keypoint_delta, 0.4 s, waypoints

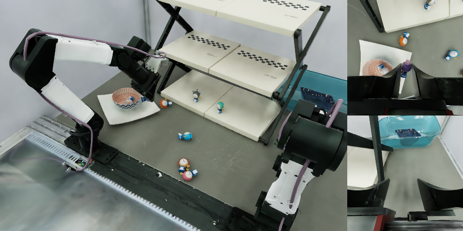R 412 623 603, 49 23 84, 85 9 -52, 86. L -90 604 819, 47 80 38, 65 -3 -76, 28. Camera 700, 0 65 76, 100 0 0

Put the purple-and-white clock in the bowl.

R500500500500500500500500500 L451495516422494588424491530
